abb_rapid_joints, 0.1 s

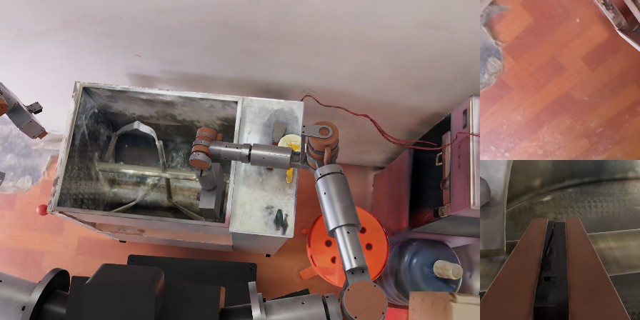R joints -16 90 -2 -71 87 91 -6, 293 -91 -125, -21 -13 -97, 98 -4 -21, 0. L joints -127 -58 110 -115 -55 130 -10, 464 456 30, 0 0 -100, -68 -73 0, 72. Camera 34 -179 1265, 28 2 -96, 7 -100 0
T_ROB_R: MoveAbsJ [-16.2,89.7,-1.5,-70.7,86.5,90.6,-5.6], vmax, fine, tool0;
T_ROB_R: g_MoveTo 0.0;
T_ROB_L: MoveAbsJ [-126.8,-57.8,109.8,-114.6,-54.9,129.8,-10.0], vmax, fine, tool0;
T_ROB_L: g_MoveTo 71.9;

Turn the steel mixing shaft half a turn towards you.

T_ROB_R: MoveAbsJ [-17.6,90.0,-1.8,-69.6,86.5,90.0,-6.4], vmax, fine, tool0;
